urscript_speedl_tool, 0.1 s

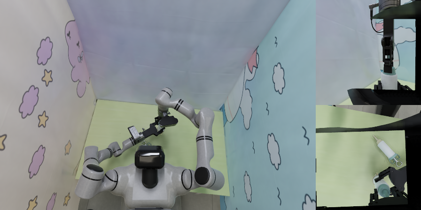R 48 1105 466, 0 100 -1, -99 0 -16, 43. L 48 1162 466, 86 0 51, 51 0 -86, 42. Camera 1316, 2 88 47, 100 -2 0

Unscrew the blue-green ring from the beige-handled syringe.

speedl(in_tool([0.000, 0.000, 0.000, 0.03, -0.07, -0.01]), a=5) # right
rq_move(255) # right
speedl(in_tool([0.000, 0.000, 0.000, 0.00, 0.00, 0.00]), a=5) # left
rq_move(255) # left
